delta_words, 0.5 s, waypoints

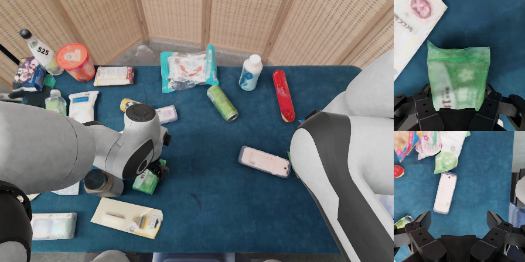R 261 547 166, 0 100 -2, -7 -2 -100, 85. L -162 817 175, -10 97 -24, 93 0 -36, 64. Camera 839, 0 92 38, 100 0 0

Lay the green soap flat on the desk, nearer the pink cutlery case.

L right 25 up 48 near 9 cw 9 close 40
